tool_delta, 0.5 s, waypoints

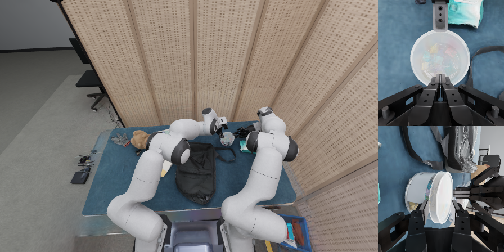R 343 1002 729, -88 47 -3, -47 -88 -2, 36. L 236 1002 725, 43 90 2, 4 1 -100, 2. Camera 1091, -3 77 64, 100 3 0

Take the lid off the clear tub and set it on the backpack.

R501504500499500500500 L494505515499499500499
